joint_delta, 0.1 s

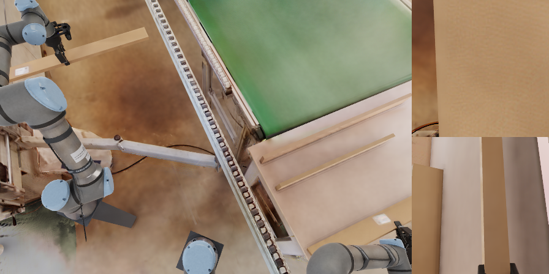R joints -157 -156 -51 -51 152 0, 431 -1060 64, 85 25 -46, -36 -35 -86, 20. L joints -48 -117 -71 -82 90 87, 593 668 227, -1 0 -100, -70 -71 0, 78. Camera 44 -314 1187, 38 15 -91, 37 -93 0

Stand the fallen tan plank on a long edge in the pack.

R501504499501500500480 L500500499500499500460
